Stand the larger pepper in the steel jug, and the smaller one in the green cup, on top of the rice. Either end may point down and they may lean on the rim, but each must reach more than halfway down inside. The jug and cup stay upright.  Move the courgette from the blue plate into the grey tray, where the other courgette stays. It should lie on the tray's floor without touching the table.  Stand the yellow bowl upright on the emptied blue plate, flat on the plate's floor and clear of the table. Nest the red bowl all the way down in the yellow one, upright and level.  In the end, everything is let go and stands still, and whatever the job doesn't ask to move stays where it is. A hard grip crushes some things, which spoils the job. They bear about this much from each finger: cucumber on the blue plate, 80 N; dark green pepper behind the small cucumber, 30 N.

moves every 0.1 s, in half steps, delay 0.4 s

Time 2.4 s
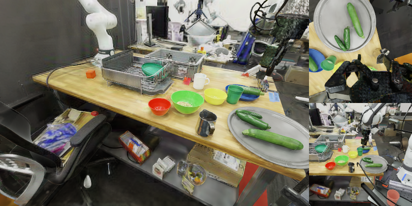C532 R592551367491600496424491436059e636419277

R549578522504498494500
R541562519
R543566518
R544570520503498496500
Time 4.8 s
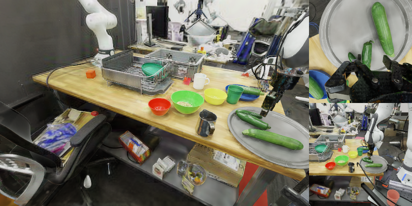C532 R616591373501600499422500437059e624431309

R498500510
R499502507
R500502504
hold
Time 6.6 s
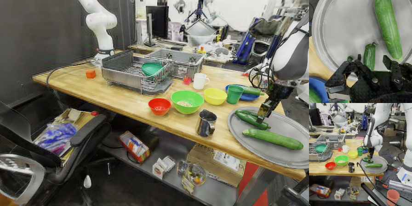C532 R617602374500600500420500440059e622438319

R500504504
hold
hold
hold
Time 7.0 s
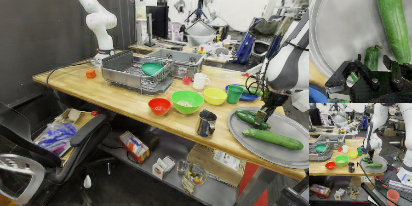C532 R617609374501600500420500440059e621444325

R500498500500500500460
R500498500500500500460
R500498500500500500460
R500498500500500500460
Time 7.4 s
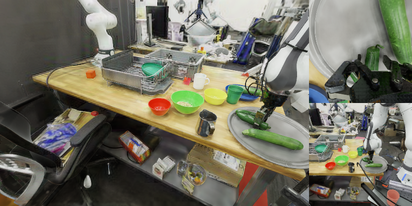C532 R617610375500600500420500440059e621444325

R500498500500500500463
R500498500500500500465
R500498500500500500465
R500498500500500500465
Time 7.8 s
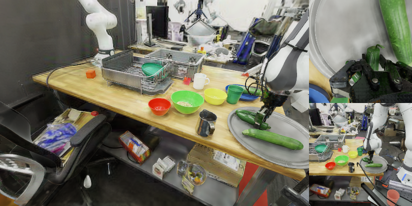C532 R617609375500600500420500440037e621444325

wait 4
R500472500
R499446498
R492412497496492488490
R487386488493484477490
R476384479490476467490
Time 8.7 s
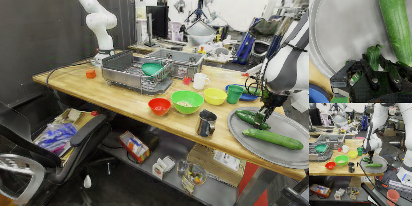C532 R617609375500600500420500440036e620443324

R463392472489474461490
R466410468489474456490
R477424472490476454490
R483432484491476451490
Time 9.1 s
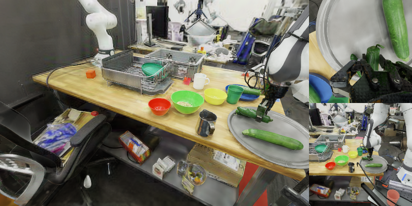C532 R617600378507600500424505435036e617439318

R484432495492476450490
R480432501492476450490
R478432505494474449490
R471434506496474448490
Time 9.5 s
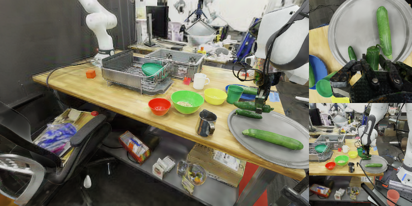C532 R609587374526597497438514422036e609433304

R471436508498472447490
R465440511497472445490
R459446512499472445490
R453452513499470445490
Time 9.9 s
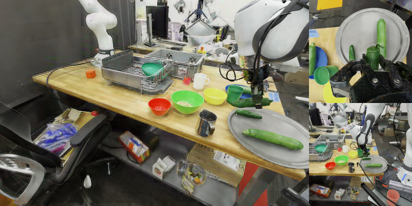C532 R603577372549587497458521412036e604432298

R447454516499470445490
R441456517499468445490
R438458518498468443490
R429460518498466443490
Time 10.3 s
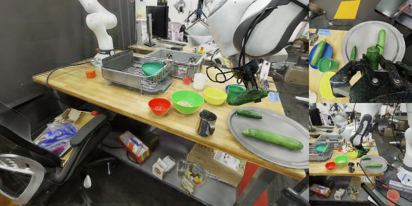C532 R597570370564577502475524406036e598434294

R422462519499466445490
R418464519499466445490
R422466519499470449490
R438470520501476459490
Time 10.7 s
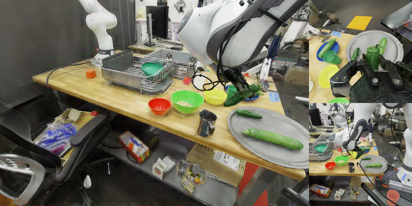C532 R587564369579560511496523403036e588440292

R447476523504480464490
R455476523504482469490
R459478521505484470490
R464478518505486475490
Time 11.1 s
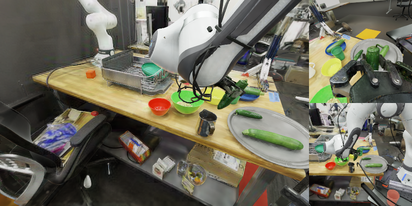C532 R576561368588543522517517403036e578449289

R472486516507490478490
R479492515507492483490
R484498517509494487490
R486500516509494487490
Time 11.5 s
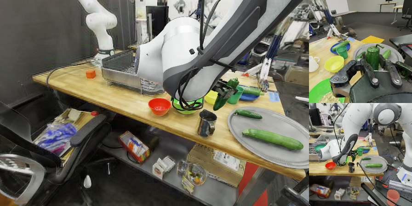C532 R569560368590532529527511404036e572455288

R488500515510494488490
R488498515510494488490
R489492514511496490490
R491486513511496490490
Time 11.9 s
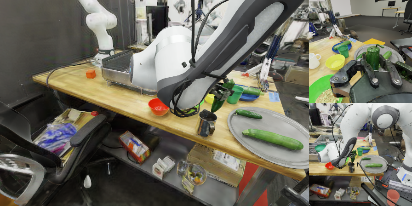C532 R567561368590529531530509405036e570459287

R491482513509496491490
R493480513510498493490
R493480513510498493490
R494486510508498494490
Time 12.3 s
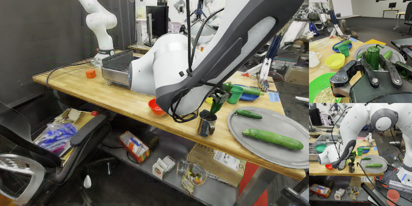C532 R566564369590528532531508405036e569461288

R496494506507498496490
R499498503505500497490
hold
hold
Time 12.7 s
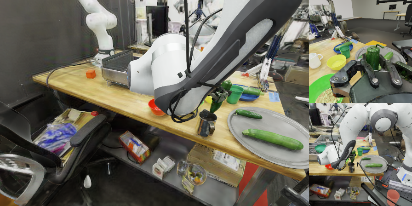C532 R565561370591525533532509406036e568462288

hold
hold
hold
hold
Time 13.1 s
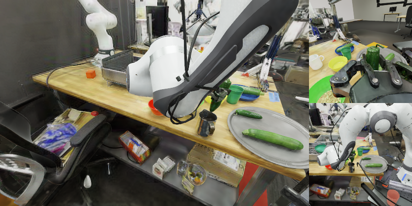C532 R565561370591523534533511406036e568463288

R496518497
R492538497
R486566494
R481588494
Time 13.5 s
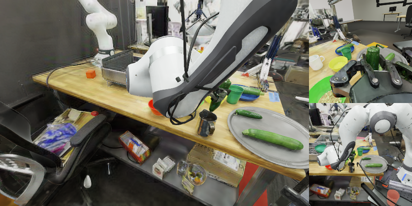C532 R565561370591523534532511406036e567464288

R484584495
R484584499
R485576501498502505490
R485568501496504506490
R487554502496504506490
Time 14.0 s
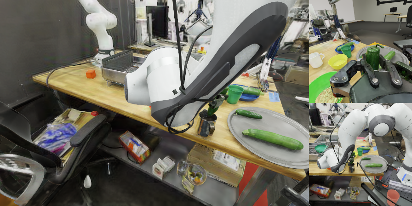C532 R563569369591521536534512407036e565469288

R489550501496504506490
R491544500496504506490
R493542499496504506490
R493538499496504506490
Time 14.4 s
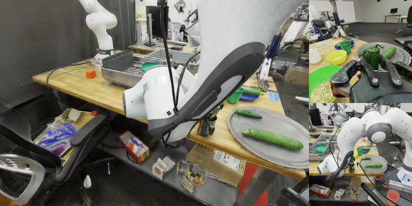C532 R562576369591520536535512407036e562475288

R495536498496504506490
R495536498496504506490
R495536498496504506490
R496534497496504506490
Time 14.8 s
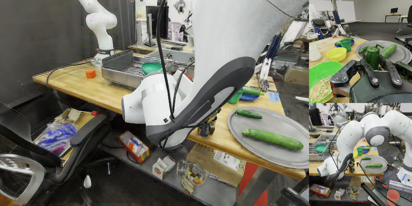C532 R561580369591520536535512407036e561479289

R497528499496504506490
R499524498496504506490
R499520498496504506490
R499518498496506506490
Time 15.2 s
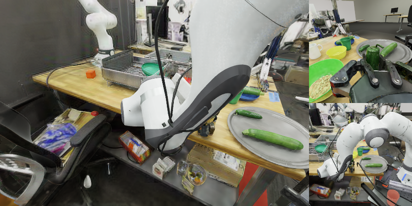C532 R560582369591520537535512407036e561481289

R499518498496506506490
R500516500496504506490
R501512502498502505517
R500508500499500503517
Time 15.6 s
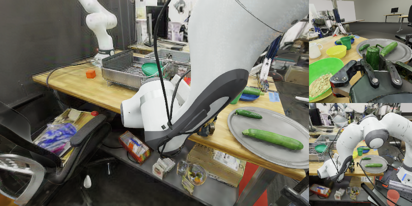C532 R560584368591520536535512407036e561483290

R500504500499500503517
R499502498500498500510
hold
hold
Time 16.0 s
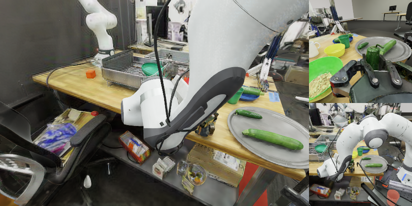C532 R560585369591523534532511406039e561483291

hold
hold
hold
hold
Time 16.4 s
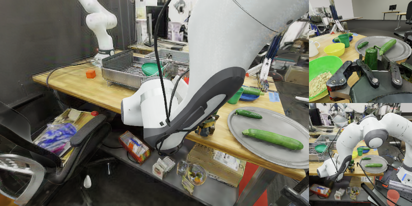C532 R560586368591523534532511406053e561483291

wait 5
R501496502
R500496504
R500496504
R500496504
R501498502
R501498502
hold
hold
R481482494
R463466485
R439434477497504504500
R423404468498508505500
R448380477496518518500
R480372488490528530500
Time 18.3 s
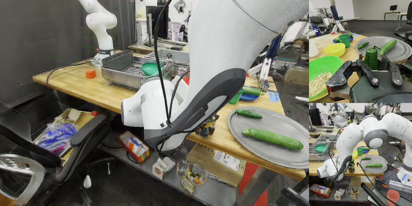C532 R559586368591523535533512406053e561483290

R529378508488536538500
R565386523485540541500
R591416528484536539500
R595446528485530537500
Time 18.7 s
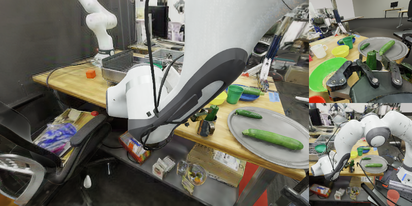C532 R550574366590526535532516407053e562478289

R592466523486524534500
R564484506488516524500
R559492506489514522500
R560496512490512521500
